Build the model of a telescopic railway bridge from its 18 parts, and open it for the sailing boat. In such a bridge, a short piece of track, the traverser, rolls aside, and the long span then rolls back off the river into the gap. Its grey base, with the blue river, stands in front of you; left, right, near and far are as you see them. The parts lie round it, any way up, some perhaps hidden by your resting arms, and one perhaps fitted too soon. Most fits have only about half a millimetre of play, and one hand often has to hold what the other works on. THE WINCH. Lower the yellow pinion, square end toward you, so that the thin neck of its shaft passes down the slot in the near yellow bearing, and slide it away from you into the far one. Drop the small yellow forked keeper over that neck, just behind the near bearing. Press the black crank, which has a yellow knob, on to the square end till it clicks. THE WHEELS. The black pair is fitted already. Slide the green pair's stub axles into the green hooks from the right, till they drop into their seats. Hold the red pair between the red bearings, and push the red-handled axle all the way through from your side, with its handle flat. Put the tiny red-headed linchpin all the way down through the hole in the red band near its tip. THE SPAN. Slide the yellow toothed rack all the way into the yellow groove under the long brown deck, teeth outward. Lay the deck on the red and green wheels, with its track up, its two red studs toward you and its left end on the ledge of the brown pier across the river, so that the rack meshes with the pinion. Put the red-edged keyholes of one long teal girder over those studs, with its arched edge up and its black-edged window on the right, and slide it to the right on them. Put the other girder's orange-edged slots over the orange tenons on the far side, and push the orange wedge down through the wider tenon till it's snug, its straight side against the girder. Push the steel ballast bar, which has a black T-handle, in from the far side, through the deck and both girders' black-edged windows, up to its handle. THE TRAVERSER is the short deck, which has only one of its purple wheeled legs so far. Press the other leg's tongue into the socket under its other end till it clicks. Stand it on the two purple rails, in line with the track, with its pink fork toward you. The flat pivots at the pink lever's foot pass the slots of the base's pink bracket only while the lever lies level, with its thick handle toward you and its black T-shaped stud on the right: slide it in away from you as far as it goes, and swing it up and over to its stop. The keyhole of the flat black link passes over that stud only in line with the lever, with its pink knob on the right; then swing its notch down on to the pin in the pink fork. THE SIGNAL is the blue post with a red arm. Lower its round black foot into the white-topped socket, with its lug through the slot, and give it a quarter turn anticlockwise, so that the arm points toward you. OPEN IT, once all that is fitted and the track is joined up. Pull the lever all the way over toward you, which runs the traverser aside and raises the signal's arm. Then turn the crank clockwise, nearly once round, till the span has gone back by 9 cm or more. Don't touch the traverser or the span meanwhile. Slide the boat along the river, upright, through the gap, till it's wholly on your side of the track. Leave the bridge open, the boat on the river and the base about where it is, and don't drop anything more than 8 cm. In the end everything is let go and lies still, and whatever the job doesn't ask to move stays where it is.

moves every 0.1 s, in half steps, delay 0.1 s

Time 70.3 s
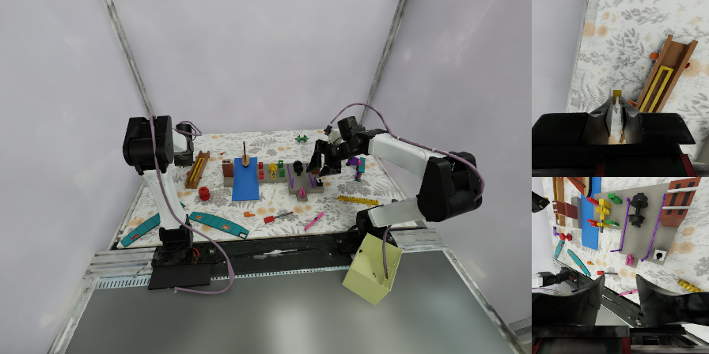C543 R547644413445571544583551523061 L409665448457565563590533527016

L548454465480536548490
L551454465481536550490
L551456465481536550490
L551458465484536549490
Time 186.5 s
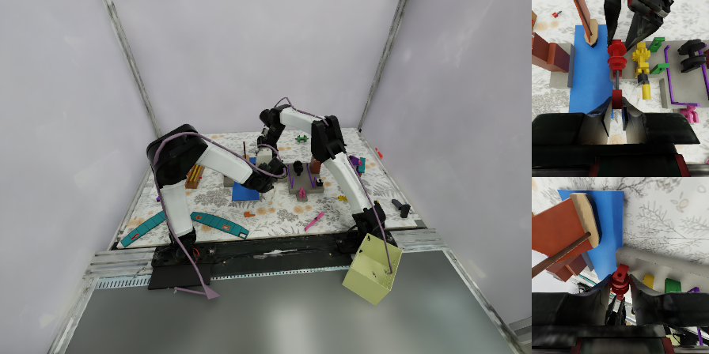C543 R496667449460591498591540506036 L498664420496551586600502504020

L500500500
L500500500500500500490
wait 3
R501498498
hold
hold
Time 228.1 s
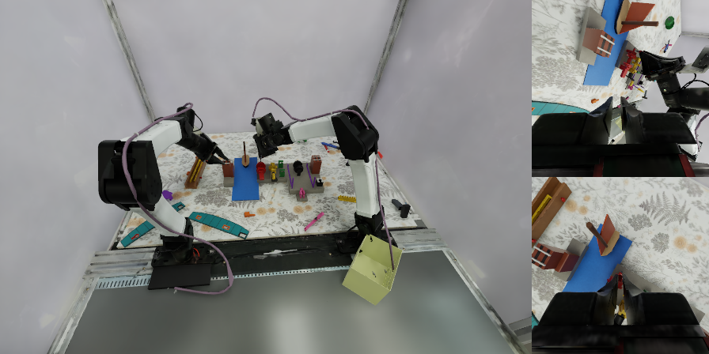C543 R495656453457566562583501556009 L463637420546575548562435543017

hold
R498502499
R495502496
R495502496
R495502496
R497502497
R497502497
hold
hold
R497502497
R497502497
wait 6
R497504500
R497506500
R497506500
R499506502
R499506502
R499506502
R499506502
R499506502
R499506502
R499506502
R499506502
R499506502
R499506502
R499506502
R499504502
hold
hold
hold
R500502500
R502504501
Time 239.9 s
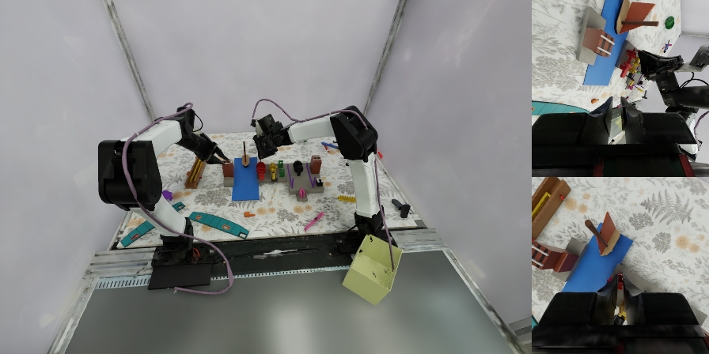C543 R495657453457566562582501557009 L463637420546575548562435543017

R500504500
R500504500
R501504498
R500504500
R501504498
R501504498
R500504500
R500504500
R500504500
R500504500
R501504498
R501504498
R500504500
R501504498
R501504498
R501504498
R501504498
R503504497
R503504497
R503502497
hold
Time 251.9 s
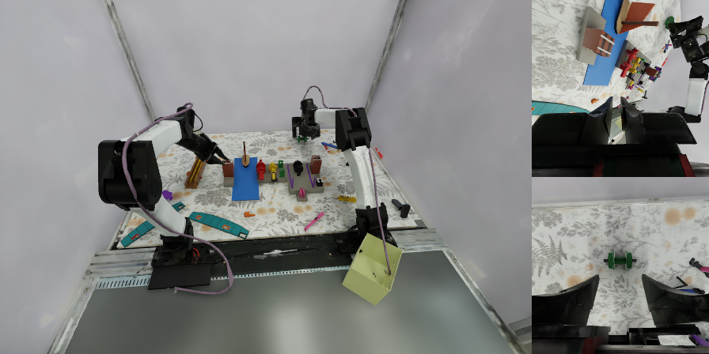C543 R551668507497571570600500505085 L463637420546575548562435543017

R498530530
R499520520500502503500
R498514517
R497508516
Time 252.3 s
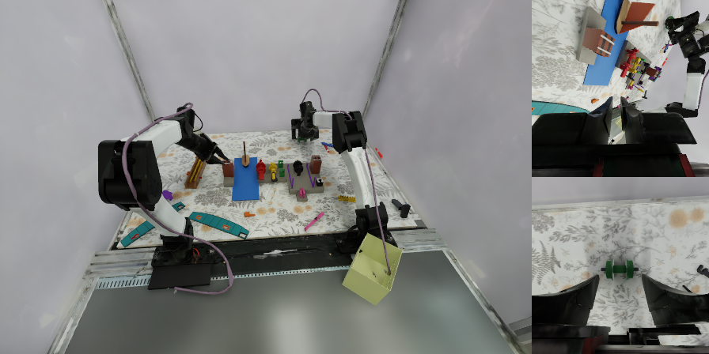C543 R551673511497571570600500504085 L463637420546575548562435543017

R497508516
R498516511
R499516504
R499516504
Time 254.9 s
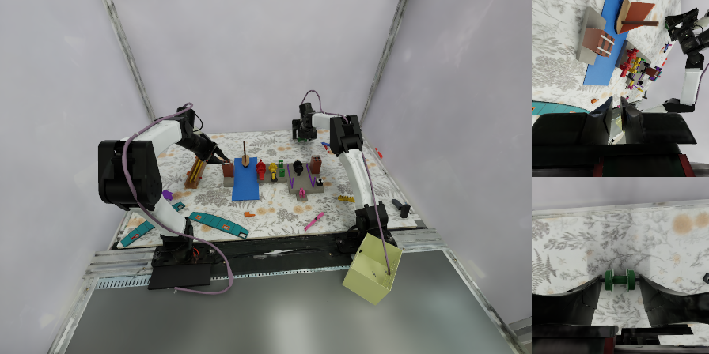C543 R551676514497571571600500504072 L463637420546575548562435543017

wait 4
R500492500 L508500497500500497500
R500482500 L514500493498500493500
R494466492498496499500 L530500486496500483500
R488452487497494497500 L544500480494500474500
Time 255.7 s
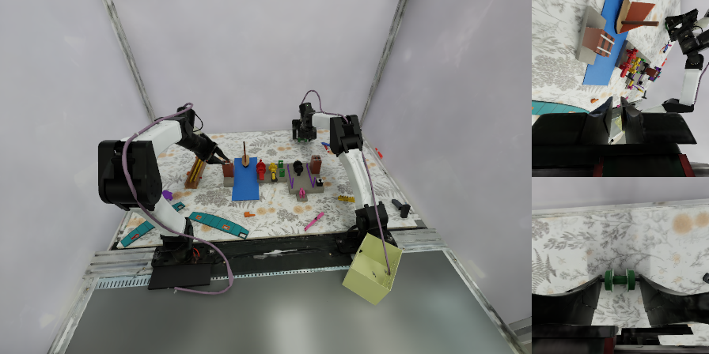C543 R551676514498572570600500504072 L464637420546575547561434544017

R479446469492482491500 L560498470492500464500
R475440452487474484500 L569492469491500458500
R465436433484462479500 L569488472491500455500
R454424421484456476500 L566484475491502455500
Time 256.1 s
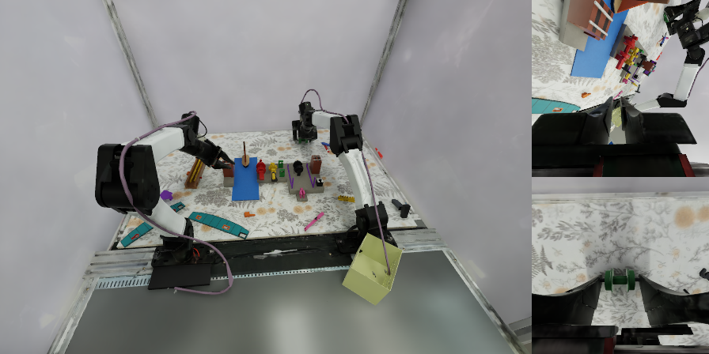C543 R551676509498577563599495510072 L472639414558570543550428549017

R449418412483450477500 L553484485493502465500
R452416409484448479500 L542484488495502472500
R459424404483448480500 L525484495500502482500
R465434399481448479500 L515488497500502487500
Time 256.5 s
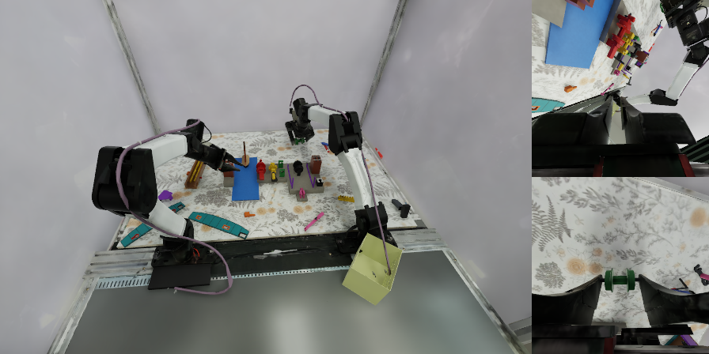C543 R544668498492583555594488532072 L478638412567563540540425552017

R466442395479446479500 L508490499502502491500
R465446393479446479500 L507494498502502494500
R463446392477444480500 L506494500
R465446391479444482500 L504496498
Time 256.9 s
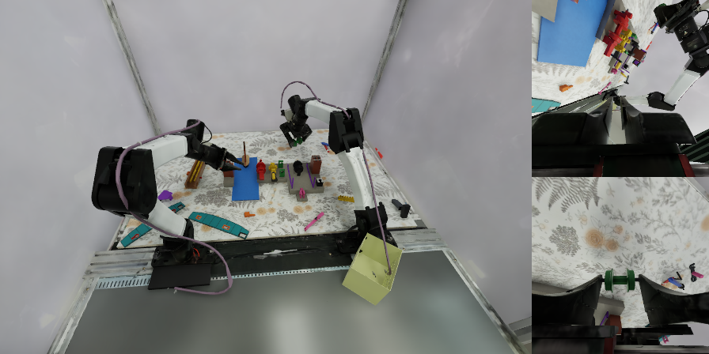C543 R538663486489589544583484554072 L479637412568562540538424552017

R468446390479444485500 L504496498
R471446393479444485500 L503498497
R475450394479444485500
R479458395479442485500
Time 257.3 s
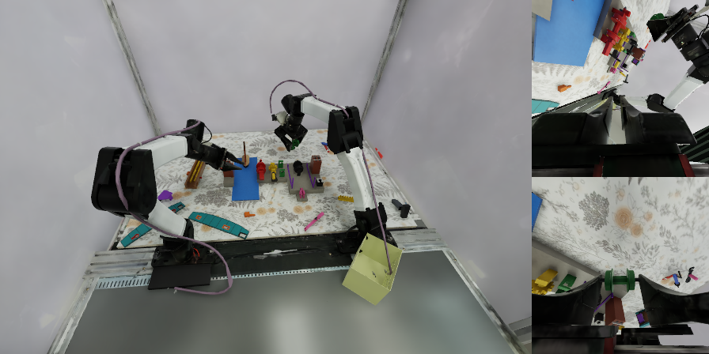C543 R533659473487594531566485573072 L479637412569560540538423551017

R481462399482442484500
R484464402482442484500
R487470405482442484500
R490478407482442484500
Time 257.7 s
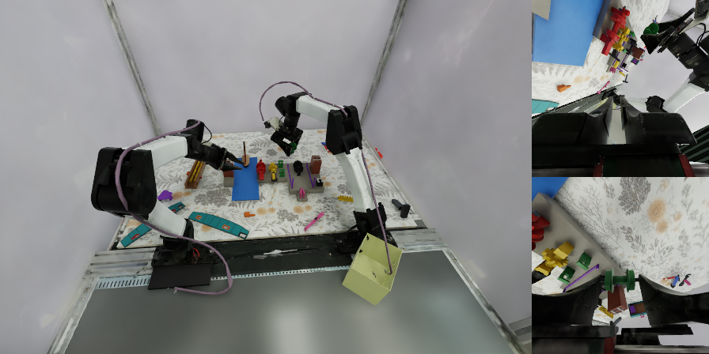C543 R530657462487597520545488589072 L479637412569560540537423551017

R496488410482444482500
R500492413482444482500
R503492423483444480500
R503492432484448481500
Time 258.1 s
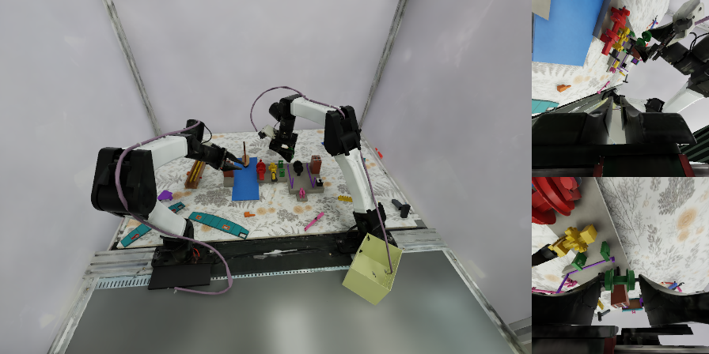C543 R527659452492599509521493597072 L479637412569560540537423551017

R507488446489458485500
R509494452490466487500
R513496461490472487500
R512494465492474488500
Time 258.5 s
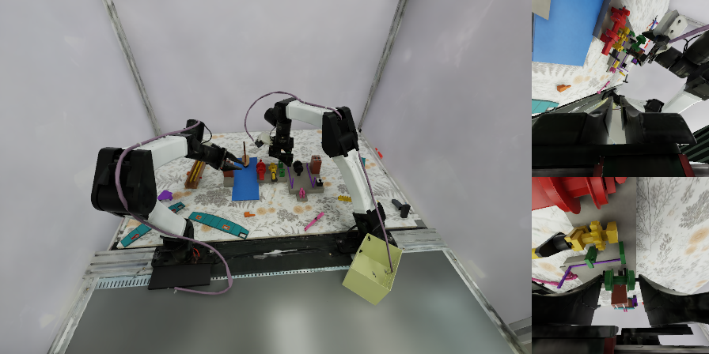C543 R526661448495600504505497600072 L479637412569560540537423551017

R510494467493476489500
R508498470494482492500
R508504472494488492500
R505502478495492493500
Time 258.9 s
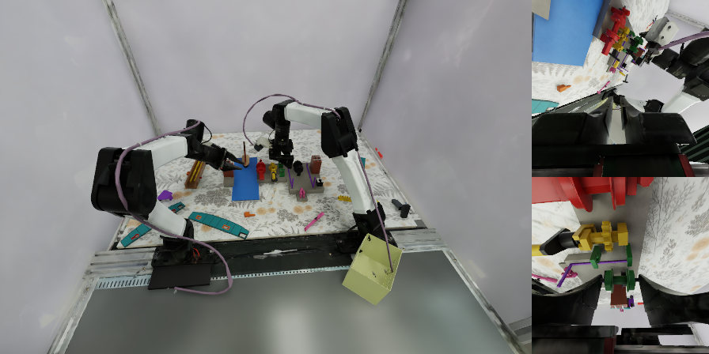C543 R526662446497600502498498600072 L479637412569560540537423551017

R506500481497492495500
R506500481497492495500
R507500480497492495500
R506498481497494495500
R506496484498494496500
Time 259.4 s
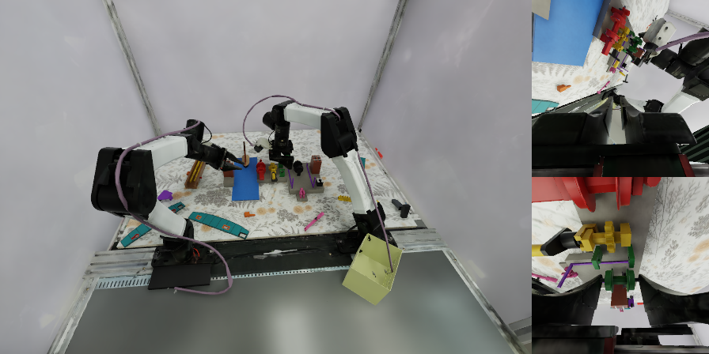C543 R526663445498600501497499600072 L479637412569560540537423551017

R503492487500494497500
R505490491
R504486495
R503484500
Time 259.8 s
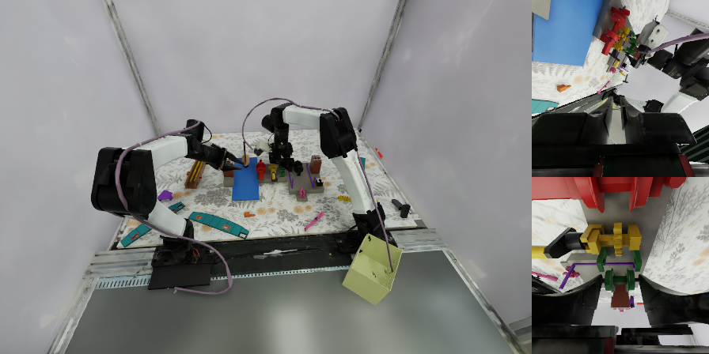C543 R526664443500600499495501600072 L479637412569560540537423551017

R503486500
R503494500
R503502497
R503506497
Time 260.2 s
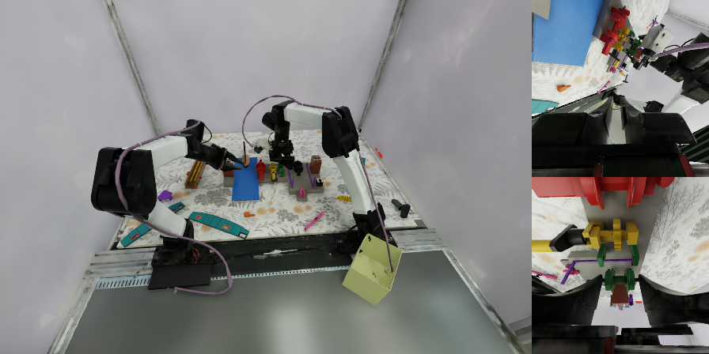C543 R526662444498600501494499600072 L479637412569560540537423551017

R503506497
R503504497
R501504498
R501504498
R501504498
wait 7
R500510500
R497516500500500497500
R496522502
R492526503500498497500
R492526503
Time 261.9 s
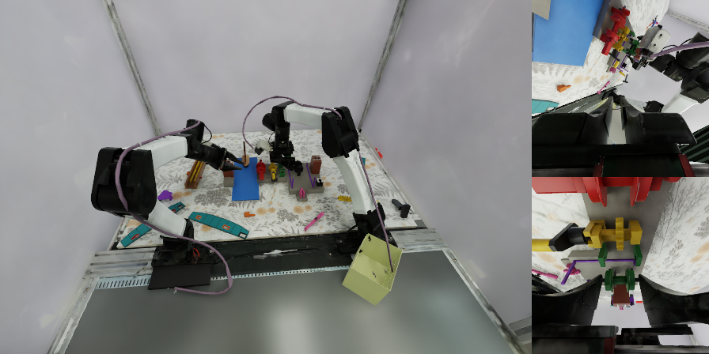C543 R527662443500600500494500600072 L479637412569560540537423551017

R489532504
R486534504
R484534507
R478532507
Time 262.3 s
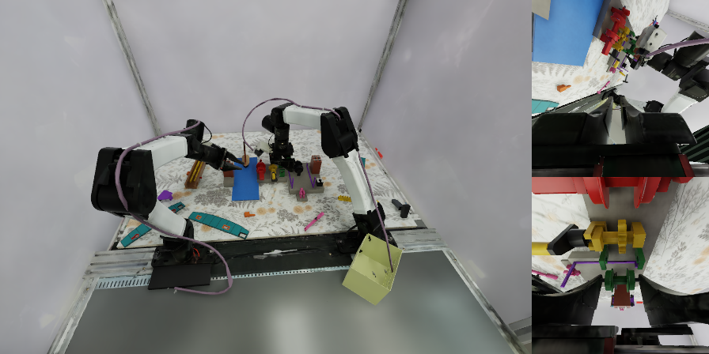C543 R527664442501600499494501600072 L479637412569560540537423551017

R475528508
R478522507
R478518507
R479512509505502504500
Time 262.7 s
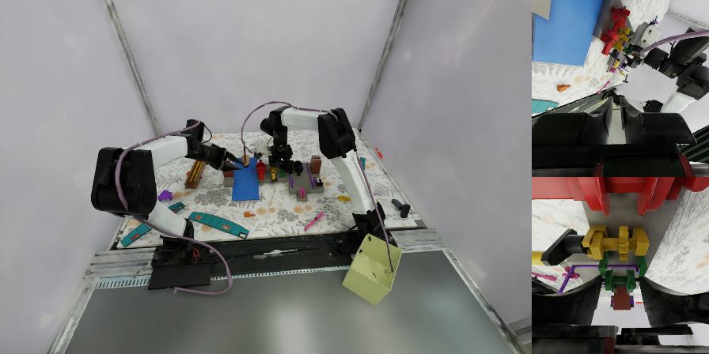C543 R527667442503600499493502600072 L479637412569560540538423551017

R479510509505502504500
R479510509505502504500
R479510509503500505500
R479510509503500505500
R481506507503500505500
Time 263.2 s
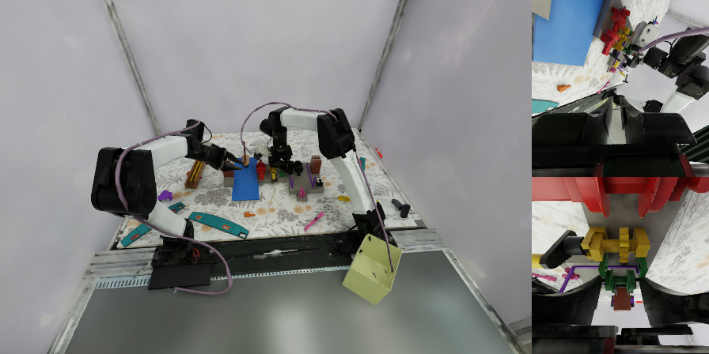C543 R527667442504600499494501600072 L479637412569560540538423551017

R481504507503500505500
R481504507502498507500
R482504506502498507500
R482504506502498507500
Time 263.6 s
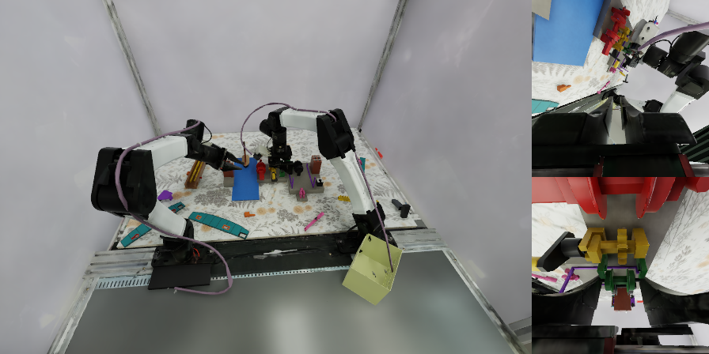C543 R527667442505600499495501600072 L479637412569560540538423551017

R482504506502498507500
R486504507502498507500
R492504506502496507500
R496504507502496507500
R501504508502496507500
R501504508502498507500
R501504508502498507500
R501504508502498507500
R501504508502498507500
R501504508502498507500
R501504508502498507500
R501504508502498507500
R501504508502498507500
R501502508502498507500
R503498508502498507500
R503498508502498507500
R503500508502498507500
R503500508502498507500
R503500508502498507500
R503500508502496507500
R503500508502498507500
R503500508502498507500
R503500508502496507500
R503496508502496507500
R506492508502496507500
R506488508502498507500
R506486508502498507500
R506486508502496507500
R506486508502496507500
R506486508502496507500
R506486508502496507500
R506486508502496507500
R506486505502498507500
R505486504
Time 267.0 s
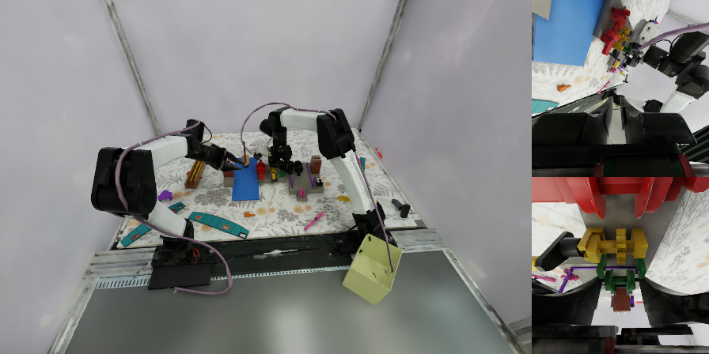C543 R527668443503600499493501600072 L479637412569560540538423551017

R505486504
R514484496
R518488494498502493500
R518492494498502493500
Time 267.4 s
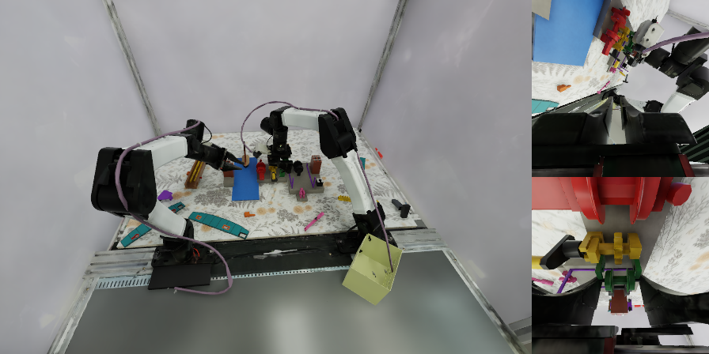C543 R525667444498600501492499600072 L479637412569560540538423551017

R515496497498502493500
R514496496498502493500
R511496496500502494500
R507496495
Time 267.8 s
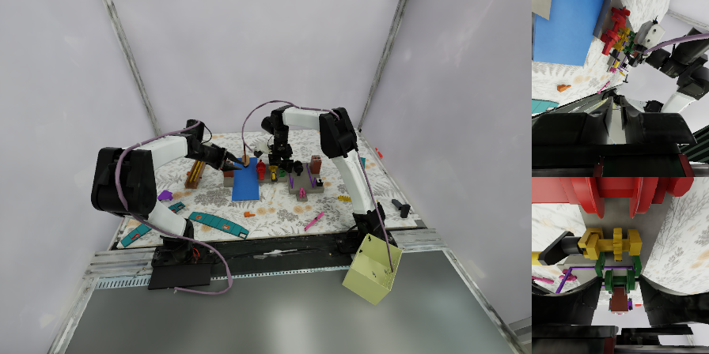C543 R526666444499600500493500600072 L479637412569560540538423551017

R503498497
hold
hold
hold
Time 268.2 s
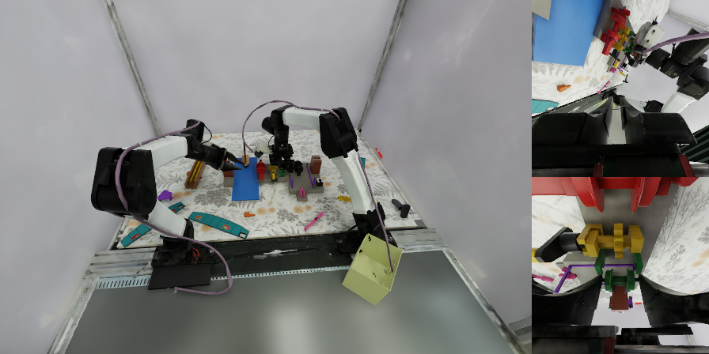C543 R527666444501600500493500600072 L479637412569560540538423551017

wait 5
R496504499
R494508498
R496506499
R496506499
R496506499
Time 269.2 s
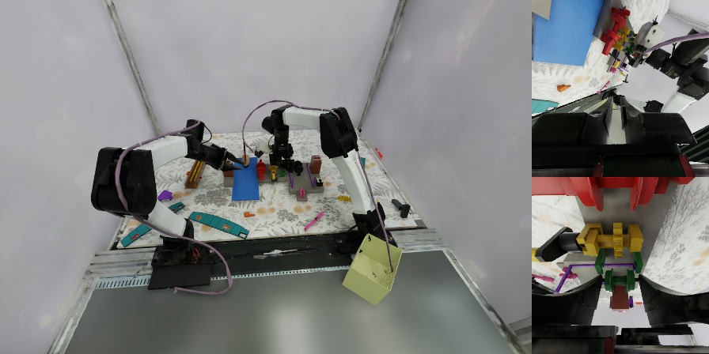C543 R527666444501600501493499600072 L479637412569560540538423551017

R496506499
R496506499
R496506499
R496506499
R496506499
R496506499
R496506499
R496506499
R497506500
R499504502
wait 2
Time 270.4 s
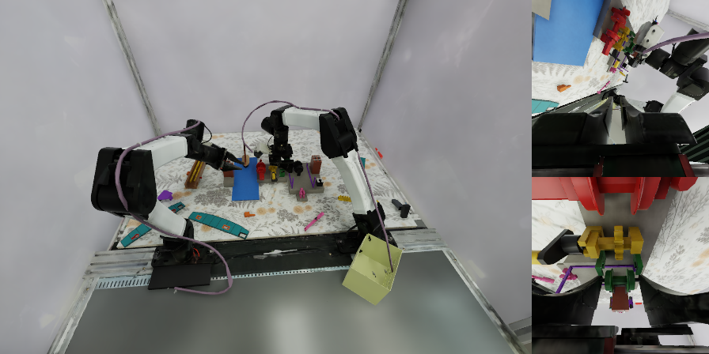C543 R526666443501600501493499600072 L479637412569560540538423551017

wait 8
R498506499
R497508500
R497508500
R497508500
R496508499
R497506500
R497506500
R497504500
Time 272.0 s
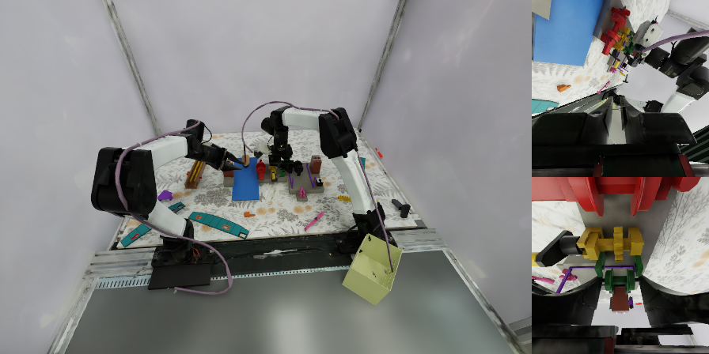C543 R526667444501600501493499600072 L479637412569560540538423551017

hold
hold
R495502496
R493504496
R494504498
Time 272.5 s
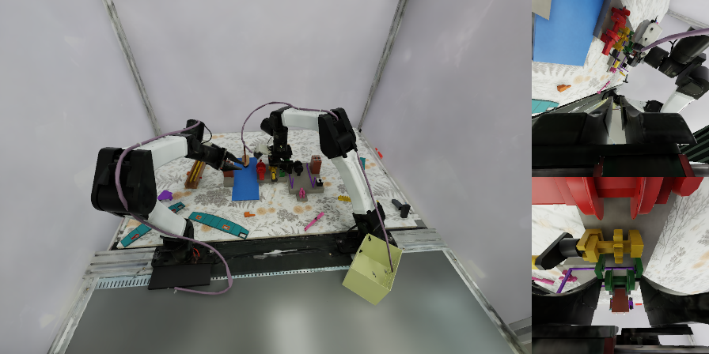C543 R526667443501600501493499600072 L479637412569560540538423551017

R497504497
hold
hold
hold
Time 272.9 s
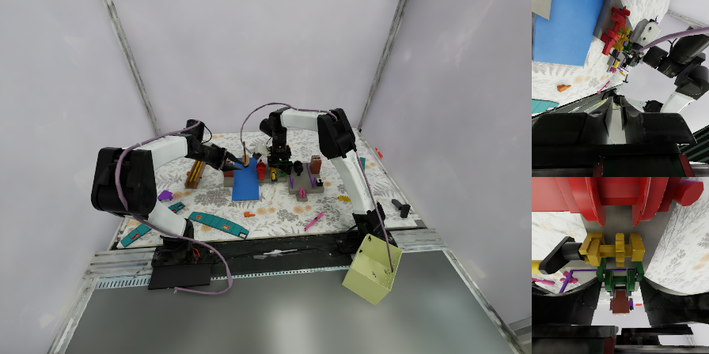C543 R525668443501600501493499600072 L479637412569560540538423551017

R497500500
R492500501
R492498501
R493496502
R496492502
R497488503
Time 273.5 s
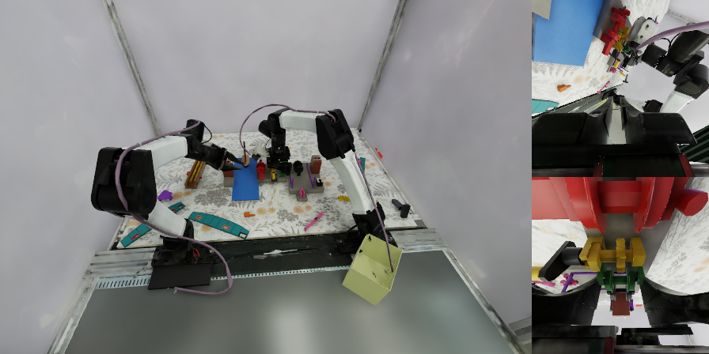C543 R524669443501600500493500600072 L479637412569560540538423551017

R497488503
R497488503
R500490500
R503496497
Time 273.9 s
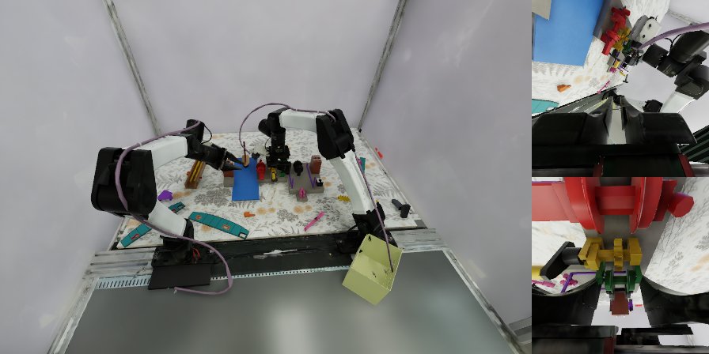C543 R524668444500600501493499600072 L479637412569560540538423551017

R504498495
R503498497
R503498497
hold
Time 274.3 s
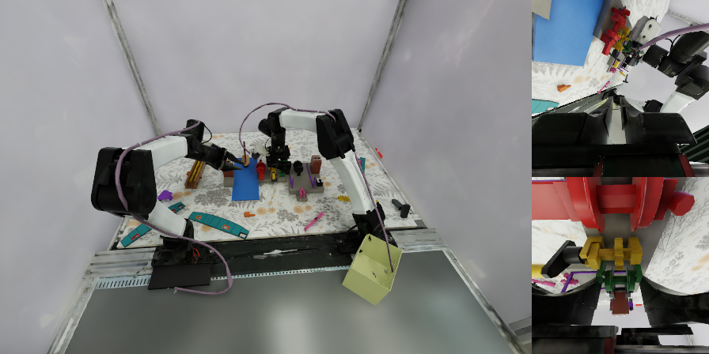C543 R524668443501600501493499600072 L479637412569560540538423551017

hold
R494498500
R490496499
R490496499
R493502499
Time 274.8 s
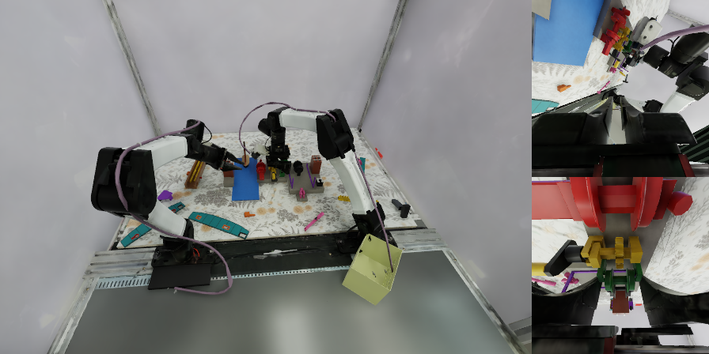C543 R523667443500600501493499600072 L479637412569560540538423551017

R498508499
R497508500
R497508500
R499508502
R500508500
hold
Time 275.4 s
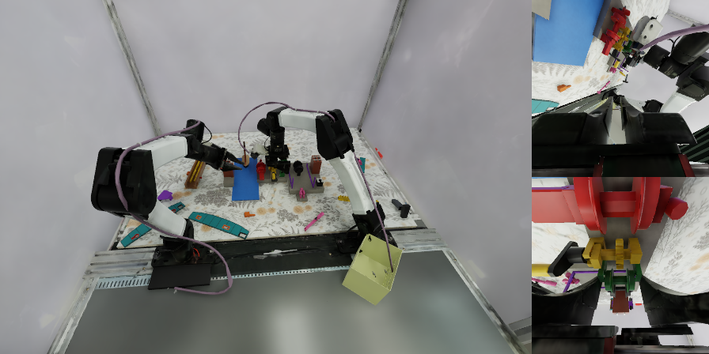C543 R523668443501600501493499600072 L479637412569560540538423551017

hold
R494500500
R489500501
R489500501
R492500501
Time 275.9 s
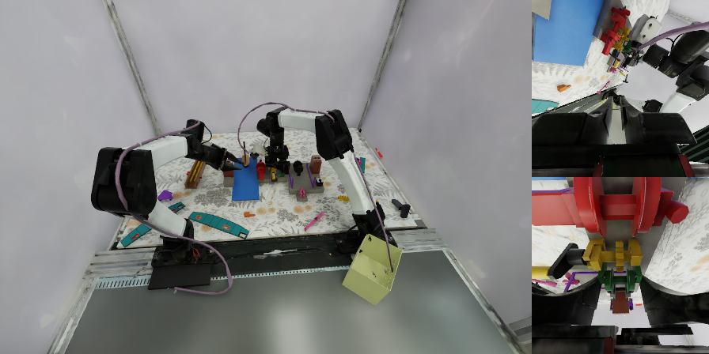C543 R522668443501600501493499600072 L479637412569560540538423551017

hold
hold
R496498499
R490498499
R490498499
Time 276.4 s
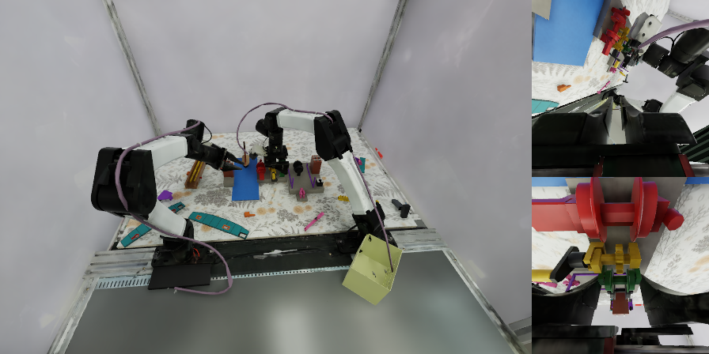C543 R521668443501600501493499600072 L479637412569560540538423551017

R493498499
hold
hold
hold
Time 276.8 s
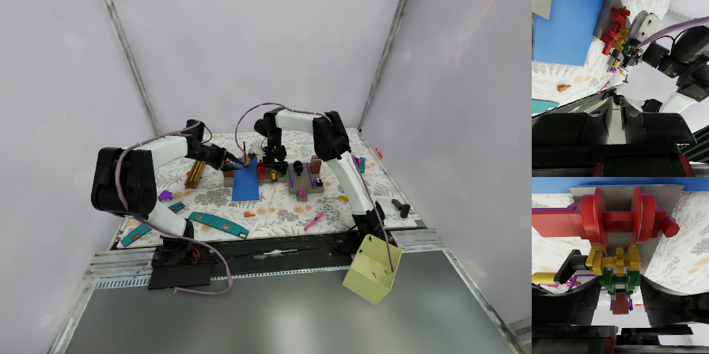C543 R520668443501600501493499600072 L479637412569560540538423551017

hold
R497498500
R493498499
R493498499
R494498500
R496498499
hold
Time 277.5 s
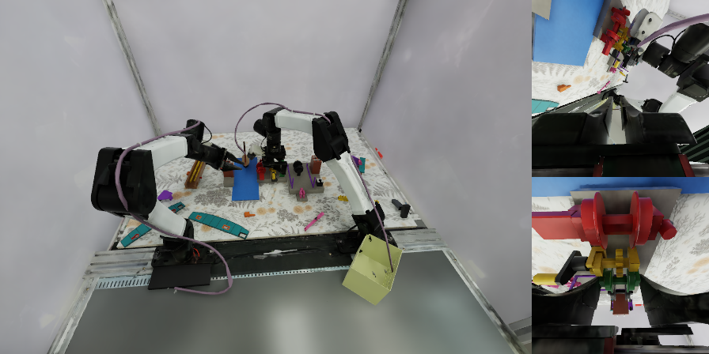C543 R520668443501600501494499600072 L479637412569560540538423551017

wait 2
R496498499
R493498499
R493498499
R494498500
hold
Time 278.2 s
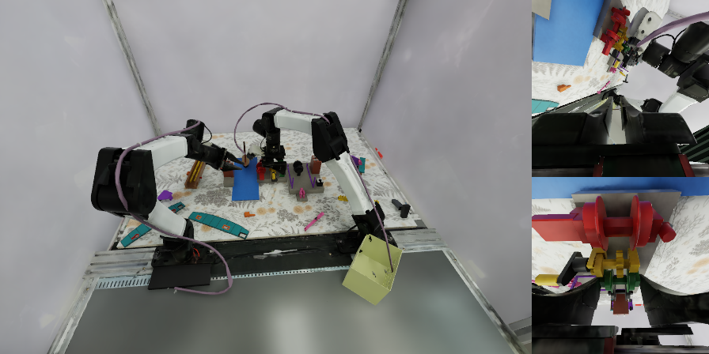C543 R519668443502600501494499600072 L479637412569560540538423551017

hold
hold
hold
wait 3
R497498500500500500515
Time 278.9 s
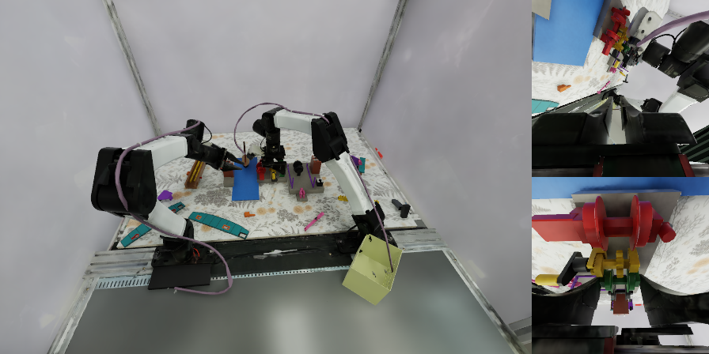C543 R519668443502600501494499600072 L479637412569560540538423551017

R497498500500500500515
R499500502500500500512
R507508498
R513510498
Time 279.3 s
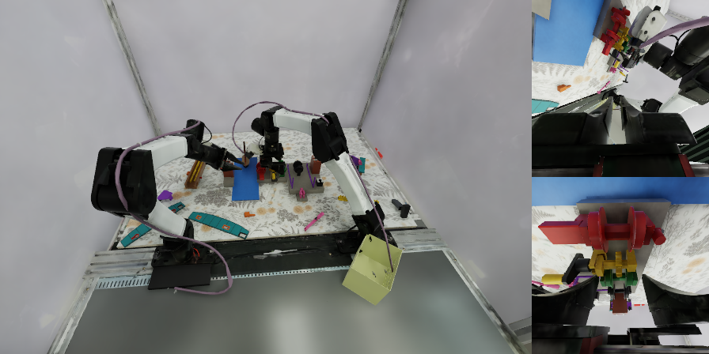C543 R517666443500600502493498600086 L479637412569560540538423551017

R513510498
R513510498
R511510496
R510510495
R508508497
R506504500
hold
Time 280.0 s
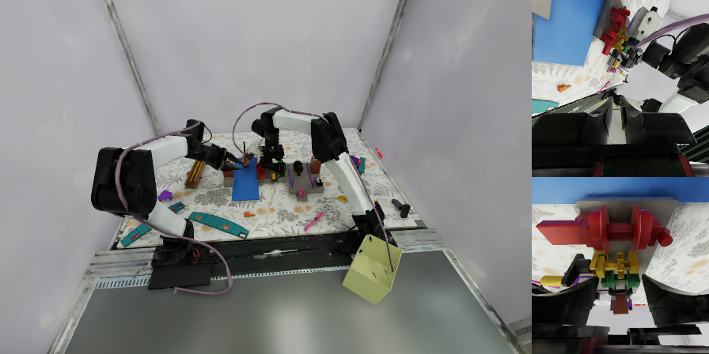C543 R518668442501600501493499600086 L479637412569560540538423551017

hold
hold
hold
hold
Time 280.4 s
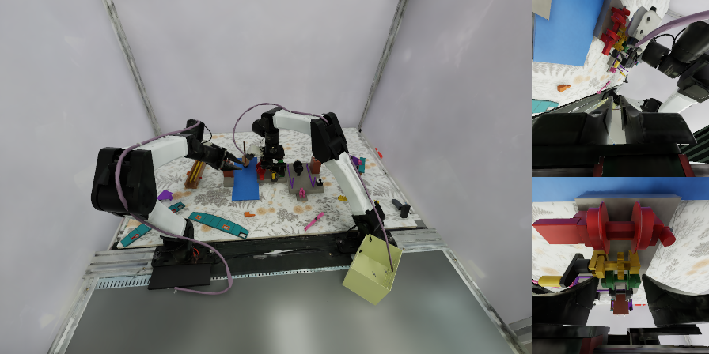C543 R518668442502600500493500600086 L479637412569560540538423551017

hold
R499488502
R500480503
R502462504 L507502501504504501500
R501446508 L513502500507510504500
R502436510505502504500 L528504501516522509500
R506436505503504503500 L540506505526530512500
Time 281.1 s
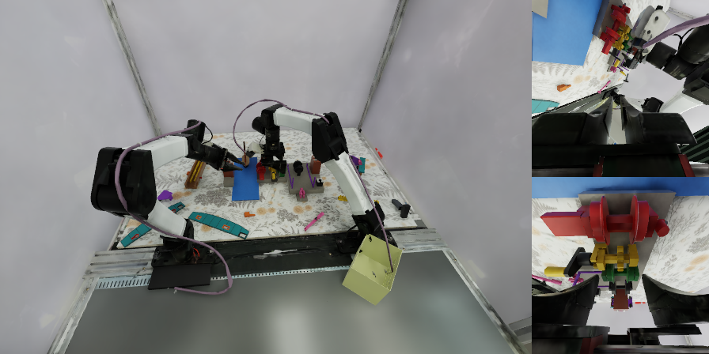C543 R518662443501600501494499600086 L481637411570561538540423549017

R520436501502512504500 L549504510535536514500
R529432503505518507500 L551494520544538514500
R549430508510530513500 L553486527548540512506
R562420514516540519500 L555484531549540510506
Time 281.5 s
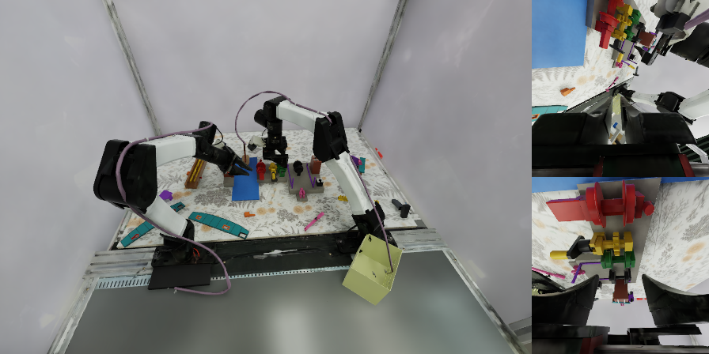C543 R523658444502600500501500600086 L489641409573562530553422531019

R546422511517532520500 L539484528540528508505
R539416523528534526500 L540486527540528508500
R534424524529536528500 L544486525542530507500
R546434523529542528500 L556486527546536508500
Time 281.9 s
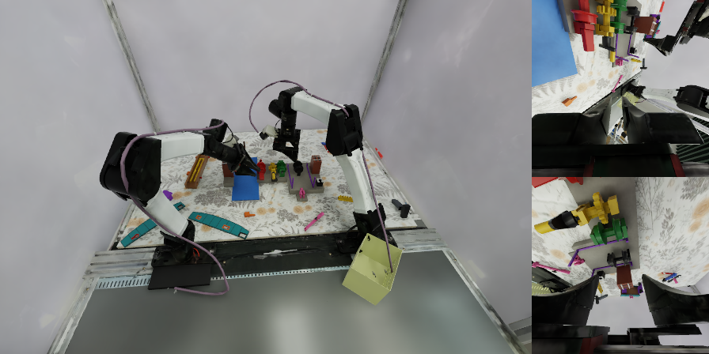C543 R534649445498600506519495598086 L495641410575561526560421511023

R551426530532546530500 L562488527549538508500
R556420540536548531500 L562488527550538506506
R551420539538546533500 L562488529553538503506
R547422538538544533500 L562486532554538502507
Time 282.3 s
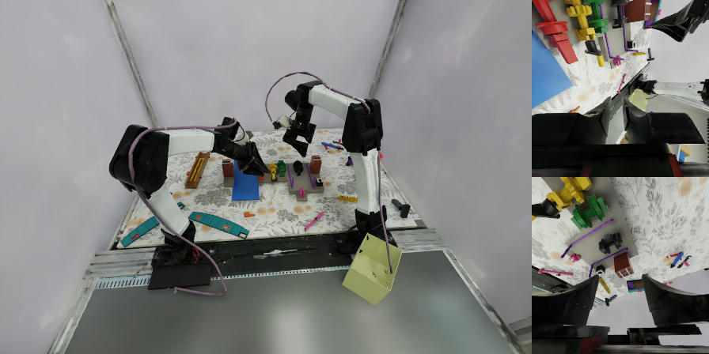C543 R546641447493598517543488590086 L504642410577560521563424485028

R547426538538544533500 L565486532554540502500
R546426539539544534500 L566484533554538502500
R547426540539544534500 L569484533555538500500
R547424540541544535500 L569486530557538499500
